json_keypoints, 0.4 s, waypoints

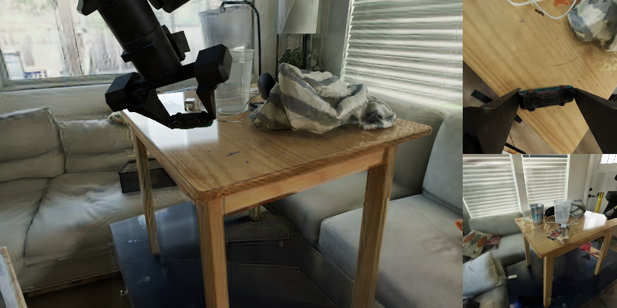R 365 -60 53, 48 2 -87, 53 -80 27, 66. Camera 108 -440 182, 62 68 -39, 74 -68 -1
{"arm": {"points": [306.7, -63.4, 157.6, 341.7, -25.9, 40.9, 388.0, -95.0, 64.5]}}

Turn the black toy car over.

{"arm": {"points": [291.2, -76.0, 154.5, 344.1, -55.0, 46.3, 365.3, -94.1, 59.0]}}
